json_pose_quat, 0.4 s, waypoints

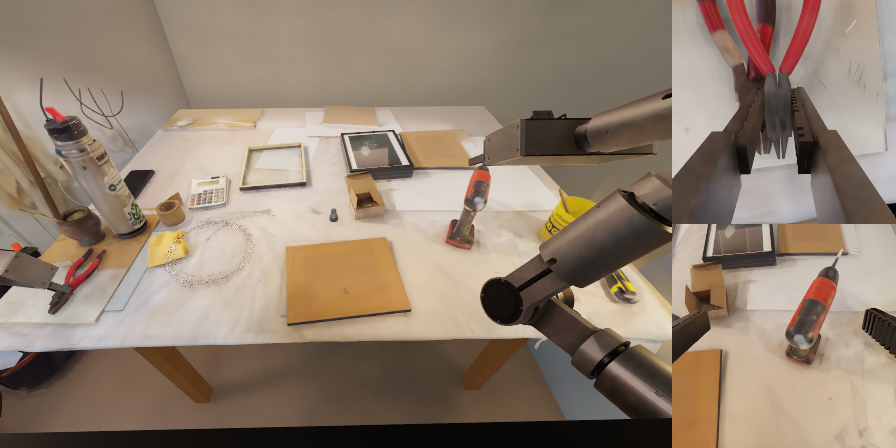R 580 -290 300, 76 0 -65, 0 -100 0, 92. L 505 590 52, 30 -4 -95, -14 -99 0, 15. Base. Head 0 45. Camera 144 4 573, 72 -1 -69, -2 -100 -1
{"right": {"position": [0.580, -0.290, 0.300], "rotation": [0.001, -0.908, 0.001, -0.418], "gripper": 0.092}, "left": {"position": [0.505, 0.590, 0.052], "rotation": [0.009, 0.985, -0.069, 0.155], "gripper": 0.015}, "base": [0.000, 0.000, 0.000], "head": [0.000, 0.786]}

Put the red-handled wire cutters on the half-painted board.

{"left": {"position": [0.495, 0.679, 0.047], "rotation": [0.001, 0.988, -0.007, 0.151], "gripper": 0.000}, "base": [0.000, 0.000, 0.001], "head": [0.000, 0.784]}
